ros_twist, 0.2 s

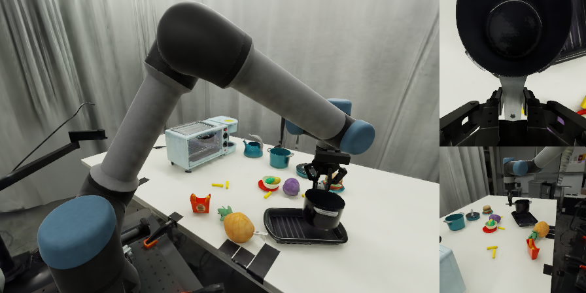R 677 -132 119, 1 0 -100, -53 85 -1, 25. Camera 30 -385 509, 57 74 -36, 79 -62 -1

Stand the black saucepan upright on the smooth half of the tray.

twist: {linear: {x: 0.000, y: -0.004, z: -0.064}, angular: {x: 0.02, y: 0.01, z: 0.02}}
gripper: {position: 0.000}
